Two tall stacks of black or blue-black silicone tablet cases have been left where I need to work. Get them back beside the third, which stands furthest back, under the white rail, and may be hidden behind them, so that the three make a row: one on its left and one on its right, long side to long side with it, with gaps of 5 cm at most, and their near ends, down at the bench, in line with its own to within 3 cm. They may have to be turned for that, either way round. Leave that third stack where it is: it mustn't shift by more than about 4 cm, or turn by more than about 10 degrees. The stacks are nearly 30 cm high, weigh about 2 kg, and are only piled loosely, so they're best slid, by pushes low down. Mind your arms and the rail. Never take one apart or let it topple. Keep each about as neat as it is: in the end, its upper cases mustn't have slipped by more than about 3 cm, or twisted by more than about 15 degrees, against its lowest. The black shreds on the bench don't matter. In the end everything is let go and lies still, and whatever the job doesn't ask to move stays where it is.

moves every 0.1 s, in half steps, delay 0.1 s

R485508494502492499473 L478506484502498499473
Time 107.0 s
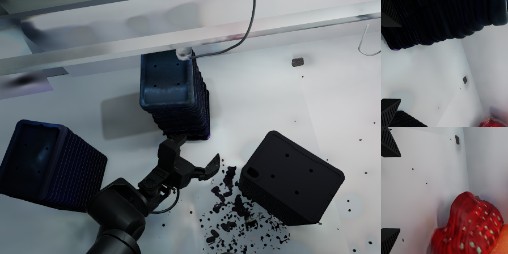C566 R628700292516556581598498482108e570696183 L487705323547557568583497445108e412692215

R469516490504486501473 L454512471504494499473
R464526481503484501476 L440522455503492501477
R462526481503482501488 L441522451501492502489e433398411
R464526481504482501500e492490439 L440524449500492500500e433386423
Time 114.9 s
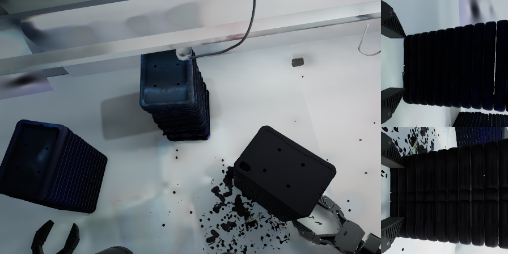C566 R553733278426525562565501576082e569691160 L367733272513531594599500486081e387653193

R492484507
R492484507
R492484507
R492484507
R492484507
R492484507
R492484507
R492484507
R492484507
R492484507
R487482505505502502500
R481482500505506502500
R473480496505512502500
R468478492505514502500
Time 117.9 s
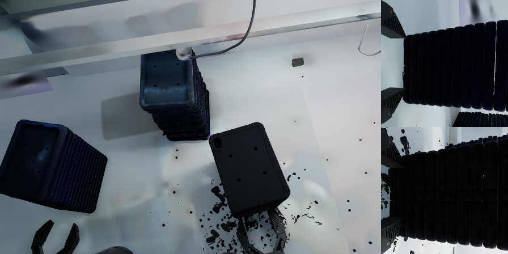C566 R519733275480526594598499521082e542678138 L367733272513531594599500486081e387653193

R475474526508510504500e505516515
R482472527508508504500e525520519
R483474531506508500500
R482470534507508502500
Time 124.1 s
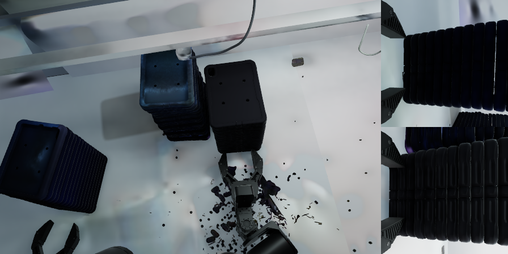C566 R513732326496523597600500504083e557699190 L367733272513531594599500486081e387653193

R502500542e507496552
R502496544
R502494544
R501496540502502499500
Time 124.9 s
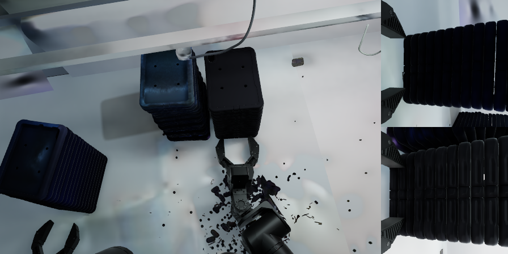C566 R511732339499524597600501501083e556697205 L367733272513531594599500486081e387653193

R505508509
R505520502
R506524500e510494516
R506516492e517496511
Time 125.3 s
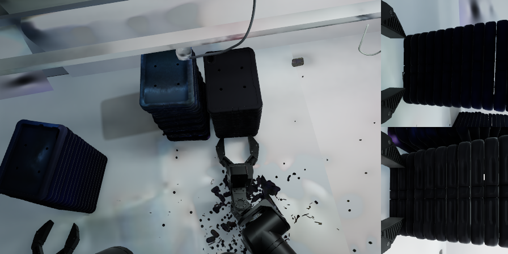C566 R512734340499523597600500501083e557697207 L367733272513531594599500486081e387653193

R505512484
R503510465
R503526453494500496500
R501534449492500496500
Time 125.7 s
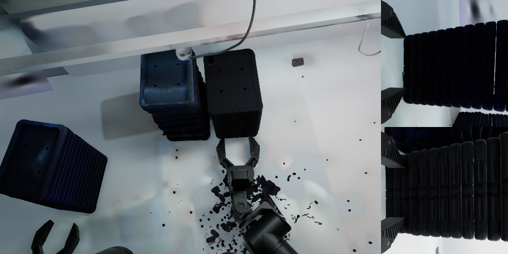C566 R512731337500520598600501500082e560696207 L367733272513531594599500486081e387653193

R501532466492500496500e522498490
R503530472492498496500e522498497
R502520476494498496500
R504522473494500496500
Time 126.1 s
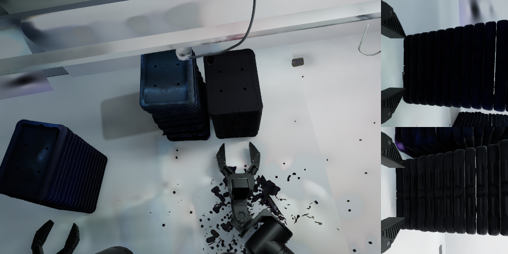C566 R512731332500520598600502500082e563696205 L367733272513531594599500486081e387653193

R501528472492498496500
R504530473492498494500
R504528475494500494500
R502528474494500496500
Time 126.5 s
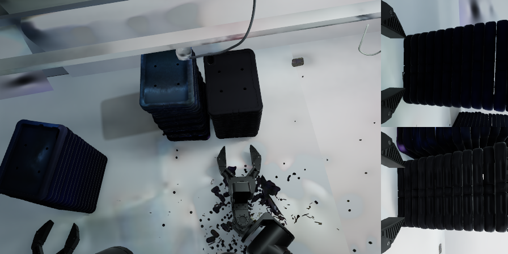C566 R512730329500520598600501500082e565696203 L367733272513531594599500486081e387653193

R501530478492500496500e514498497
R503530484492500496500e513496502
R502524493496498495500
R504524492496498495500
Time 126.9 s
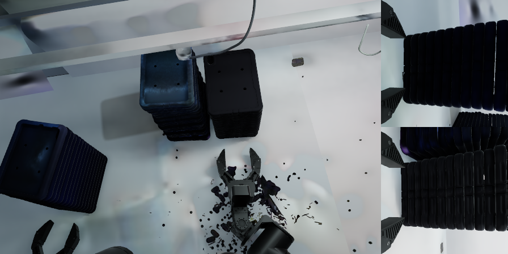C566 R512730327500521598600502500082e567696202 L367733272513531594599500486081e387653193

R506528492494498494500
R506528492494500496500
R502518495
R501514496
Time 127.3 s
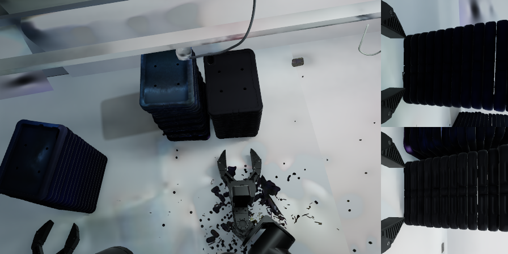C566 R512733326500522598600500500082e567696202 L367733272513531594599500486081e387653193

R501508496
R499506498
R499504498
hold
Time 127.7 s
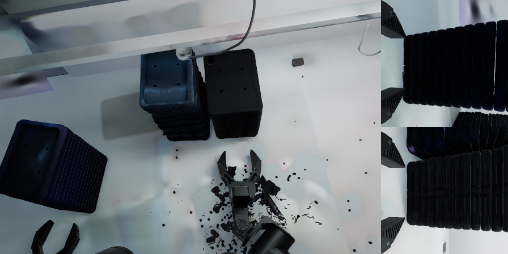C566 R512734326500523597600500500082e567696202 L367733272513531594599500486081e387653193

hold
hold
L502512518
L503524539
L507520544
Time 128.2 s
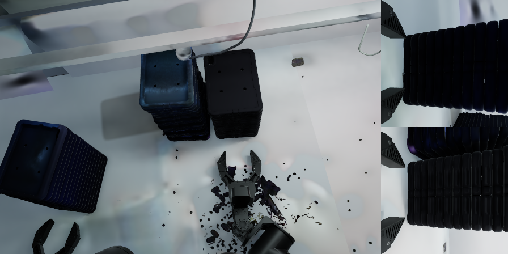C566 R512734326500523597600500500082e567696202 L367735275513531594599500486081e387653194

L506510536
L504502524
L506498517
L505494513502502499500
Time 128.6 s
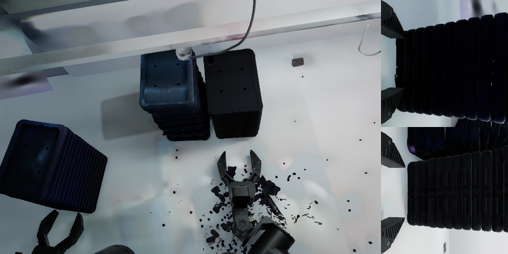C566 R512734326500523597600500500082e567696202 L367736281513531594599500486081e386655197

L503490516
L501486523504504501500
L500482530506504500500
L498480532506506500500
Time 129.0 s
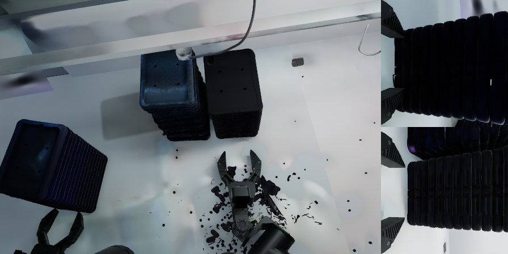C566 R512734326500523597600500500082e567696202 L368736282514532594599500485082e385654198

L497478533506508500500
L497478533506508500500
L498478532506506500500
L498478532506506500500
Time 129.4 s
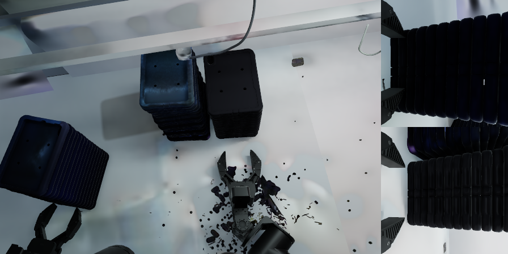C566 R512734326500523597600500500082e567696202 L367734285518531593598499481083e383654200

L498478532506506500500
L498478532506506500500
L498478530506506500500
L500484523506504500500
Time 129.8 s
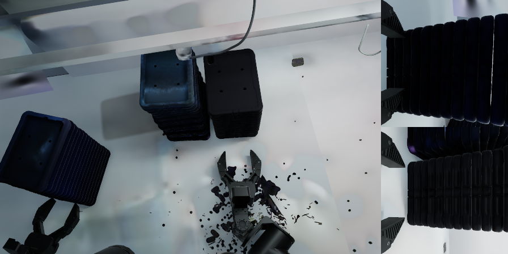C566 R512734326500523597600500500082e567696202 L366732289522529593597499477083e382654202

L500484523506504500500
L499482528508506499500
L498478530508506499500
L498478532508506499500
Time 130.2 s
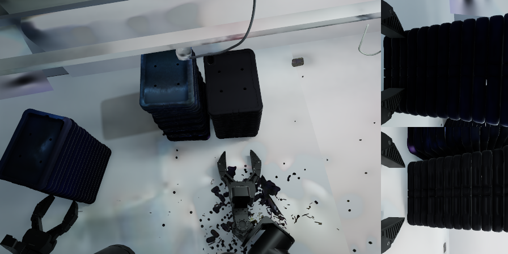C566 R512734326500523597600500500082e567696202 L366730292525528593597499474083e381655204

L500482523508504499500
L500484519507502502500e504508501
L500486513
L499486511
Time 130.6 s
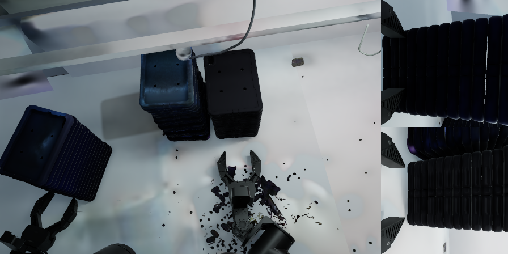C566 R512734326500523597600500500082e567696202 L365730294527527592596499472083e381656205

L500486513506500500500
L500486513
L499488509
L498490507
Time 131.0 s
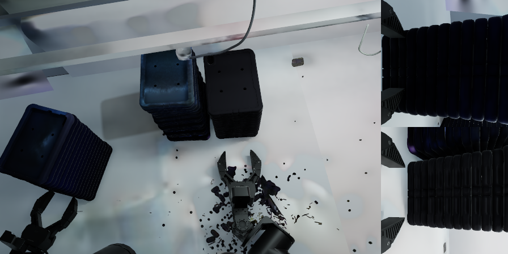C566 R512734326500523597600500500082e567696202 L366729295528525593596500472083e382657205

L500492506
L499496504
L499496504
L499496504
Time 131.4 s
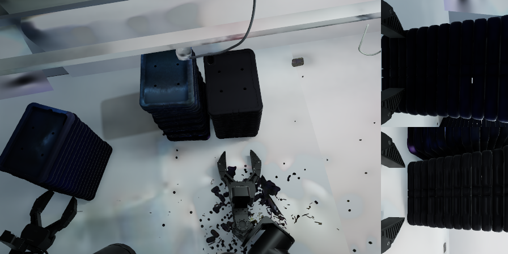C566 R512734326500523597600500500082e567696202 L365728295528525593596500471083e381657205

L499496503
L499496503
L499496503
L499496503
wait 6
L498500507498502501500
L496500512
L492500520496508501500
L488502521494512502500
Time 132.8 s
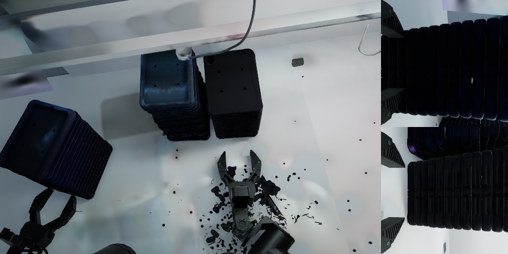C566 R512734326500523597600500500082e567696202 L365728297529525592595500470083e381656207

L484502529492516503500
L482502534491518503500
L481502536491518505500
L481502536493518504500
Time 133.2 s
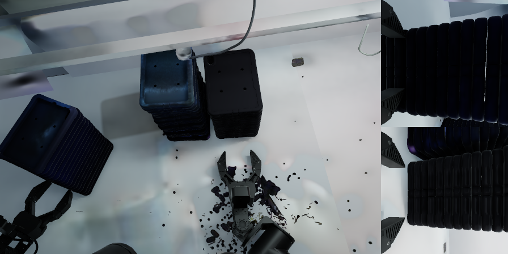C566 R512734326500523597600500500082e567696202 L362728302537529588592500461083e378656213

L485502535493518504500
L487504536491518505500
L490504537491516505500
L492504539491516505500
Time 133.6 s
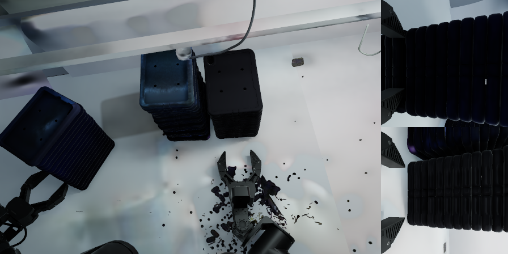C566 R512734326500523597600500500082e567696202 L359727309547535581586501449083e376658223

L498504537492514503500
L502504537496512501500
L508506535498512501500
L512506536498510501500
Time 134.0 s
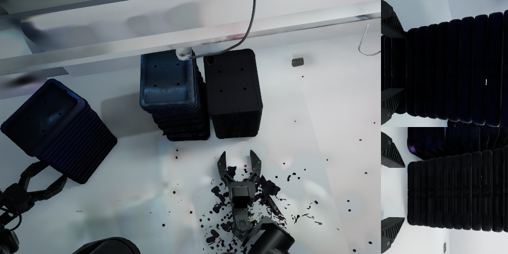C566 R512734326500523597600500500082e567696202 L359727317555538574580501440083e376661234

L518506534498508501500
L519506531497508499500
L521506529496506499500
L523506530496506501500
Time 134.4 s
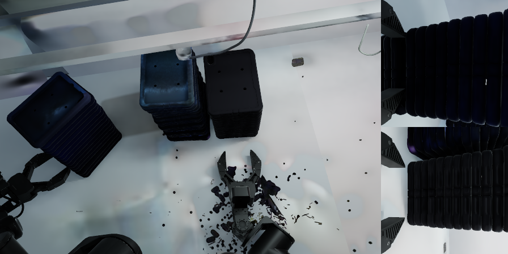C566 R512734326500523597600500500082e567696202 L362727324559538571577501436083e378664241

L526506527498506501500
L526506527497506499500
L526506527497506499500
L529506528497508499500
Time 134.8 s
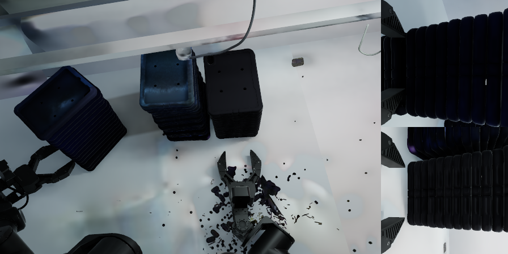C566 R512734326500523597600500500082e567696202 L365727330561539569575501434083e378664244

L526506525497506499500
L522506520498506501500
L520508514
L517506511
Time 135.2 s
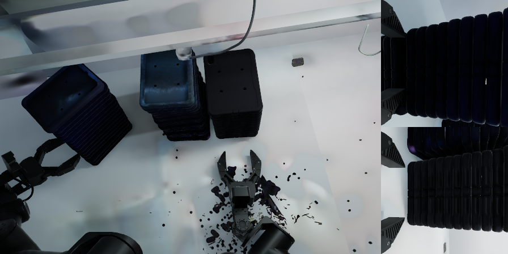C566 R512734326500523597600500500082e567696202 L370727335563538567573501431083e379665248

L515508507
L515508506
L514508504496504499500
L514508504
